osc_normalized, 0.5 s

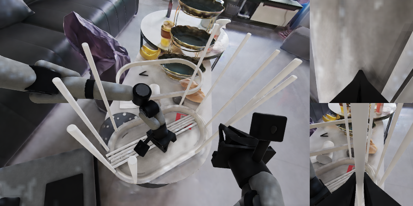R 624 19 267, 32 86 -39, 94 -35 2, 10. L 523 62 15, 19 -49 -85, -37 77 -52, 0. Camera 382 -58 565, 25 52 -82, 95 -28 11

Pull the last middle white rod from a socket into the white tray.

[0.001, 0.001, -0.003, 0.000, 0.000, 0.000, 0.87, -0.004, 0.005, -0.001, 0.000, 0.000, 0.000, 1.00]
